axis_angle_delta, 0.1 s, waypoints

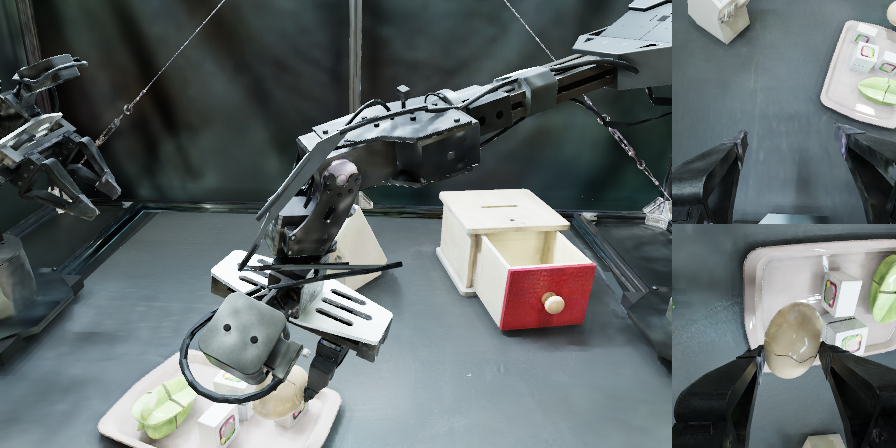R -184 37 86, 8 19 -98, 32 92 21, 38. L 16 291 182, 6 -76 -65, -100 -9 1, 69. Camera -583 -35 416, 92 6 -40, 7 -100 0

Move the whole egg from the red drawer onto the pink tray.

right position: -0.5 0.8 0.4; rotation: 0.88 0.47 0.00 2.1; gripper: 3.1
left position: 0.0 0.0 -0.1; rotation: -0.18 -0.01 -0.98 0.3
